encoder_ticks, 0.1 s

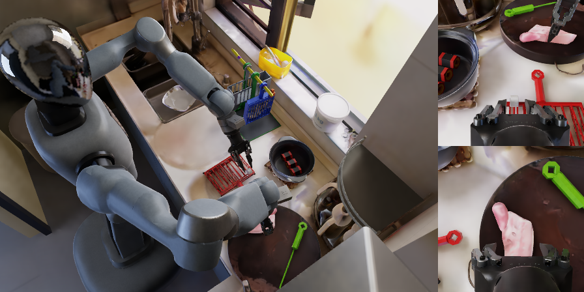R joints 82 32 -147 104 147 -33 26, 399 -430 269, 10 -2 -99, -21 -98 0, 78. L joints 147 81 -92 -77 -82 23 20, 487 -215 275, 4 -62 -79, -100 -6 0, 34. Camera 57 -670 1413, 29 45 -84, 84 -54 0
2980,2417,372,3231,3720,1669,2342,78,3721,2973,1004,1170,1120,2306,2271,34

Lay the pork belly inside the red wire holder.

2958,2418,381,3224,3714,1677,2337,79,3737,2988,1008,1195,1124,2300,2271,34
